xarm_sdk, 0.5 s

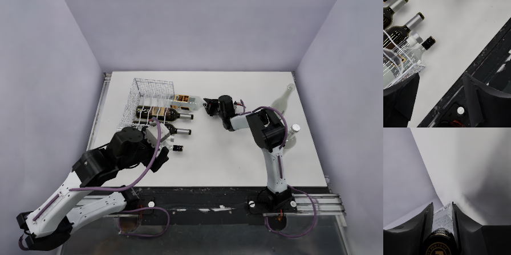R 527 -42 35, 84 30 -45, -49 5 -87, 26. L 137 151 275, 54 -61 -58, -75 -66 -1, 66. Camera -158 46 961, 49 -1 -87, -1 -100 0
right.set_servo_cartesian([527.0, -41.9, 35.2, -117.3, 11.1, -75.9])
right.set_gripper_position(261)
left.set_servo_cartesian([136.7, 150.6, 275.3, -179.1, -54.3, -49.7])
left.set_gripper_position(667)

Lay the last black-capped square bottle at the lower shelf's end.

right.set_servo_cartesian([543.2, 29.3, 45.0, -116.2, 11.0, -77.0])
right.set_gripper_position(0)
left.set_servo_cartesian([136.7, 150.6, 275.2, -179.1, -54.3, -49.7])
left.set_gripper_position(666)
